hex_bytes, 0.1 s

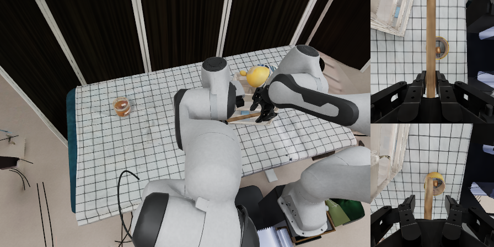R 290 844 546, -23 97 -6, 25 0 -97, 50. L 141 841 514, 17 98 3, 23 -1 -97, 14. Camera 1106, 0 86 51, 100 0 0

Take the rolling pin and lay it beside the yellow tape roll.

800800800800800800696800800800800800800FEA
